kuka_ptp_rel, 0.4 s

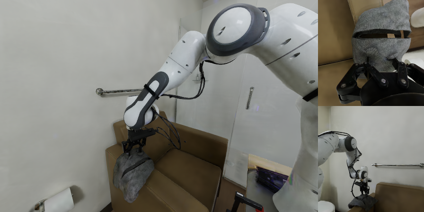R joints 12 42 2 -102 2 146 24, 639 153 -8, 1 2 -100, 19 98 2, 67. Camera 194 455 396, 64 -74 -21, -75 -66 2

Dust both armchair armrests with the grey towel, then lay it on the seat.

PTP_REL {A1 1.25, A2 3.11, A3 -2.00, A4 7.21, A5 1.93, A6 -4.04, A7 8.53}
GRIP(29.5)
